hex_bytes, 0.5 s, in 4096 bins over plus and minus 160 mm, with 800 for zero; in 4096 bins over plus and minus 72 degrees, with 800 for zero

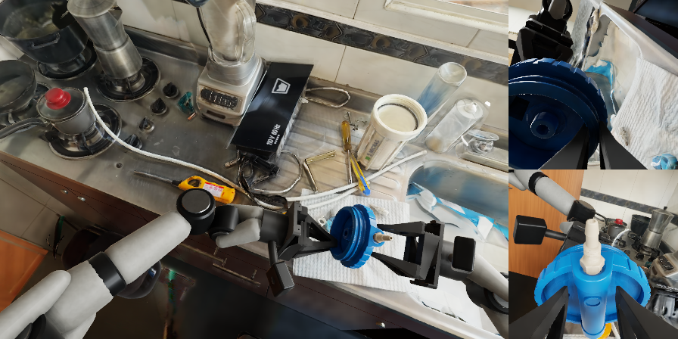R 193 491 135, -96 0 27, 27 -23 94, 40. L 133 543 143, 95 25 -18, -29 94 -19, 8. Camera 706, -1 88 48, 100 1 0

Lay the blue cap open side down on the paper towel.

7D881C7C57DE7F881CFFF7EC8087F97F97F6803B8C
